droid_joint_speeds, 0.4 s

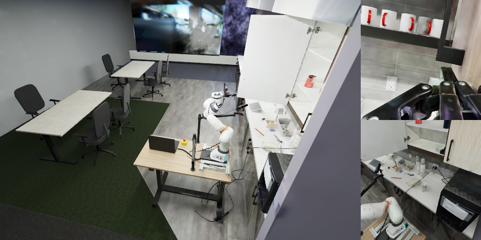R joints -17 -53 94 -93 -49 108 -92, 101 637 629, 99 4 15, 1 -99 16, 0. Camera -116 -1711 1646, -20 82 -54, 97 24 0

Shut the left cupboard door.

[0.53, 0.08, -0.30, -0.36, 0.14, -0.47, 0.01, 1.00]
